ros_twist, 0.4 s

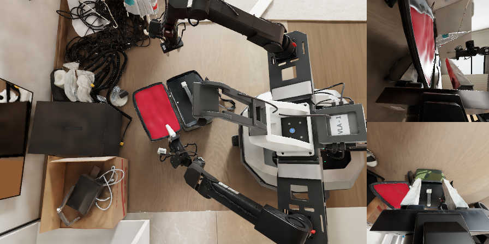R 386 -426 248, 1 0 -100, -91 -41 -1, 49. L 413 -39 168, 51 -85 -10, -18 -22 96, 60. Camera 328 113 1193, 0 -18 -98, -100 -1 0

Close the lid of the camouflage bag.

right_twist: {linear: {x: 0.000, y: 0.000, z: 0.000}, angular: {x: 0.00, y: 0.00, z: 0.00}}
right_gripper: {position: 0.050}
left_twist: {linear: {x: -0.007, y: -0.005, z: 0.042}, angular: {x: 0.25, y: -0.64, z: -0.18}}
left_gripper: {position: 0.060}
